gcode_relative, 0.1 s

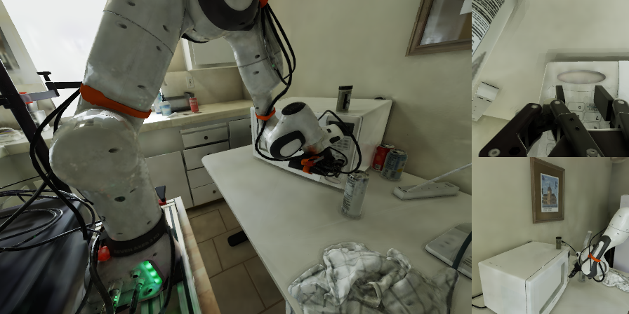R 666 18 89, 57 -4 -82, -15 98 -15, 40. Camera 96 -384 469, 35 84 -42, 90 -42 -9

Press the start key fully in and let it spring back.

G91 G1 X2.2 Y1.1 Z0.1 A0.0 B0.0 C0.0 S40.3
